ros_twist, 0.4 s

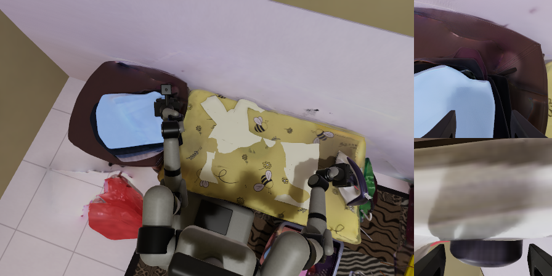R 464 -536 68, 13 -87 -47, 98 18 -8, 57. L 489 379 230, 67 42 -61, 42 -89 -16, 38. Camera 119 58 1181, 27 9 -96, 33 -94 0

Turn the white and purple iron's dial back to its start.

right_twist: {linear: {x: -0.004, y: 0.009, z: -0.002}, angular: {x: 0.00, y: 0.01, z: 0.02}}
right_gripper: {position: 0.056}
left_twist: {linear: {x: 0.000, y: 0.000, z: 0.000}, angular: {x: 0.00, y: 0.00, z: 0.00}}
left_gripper: {position: 0.039}
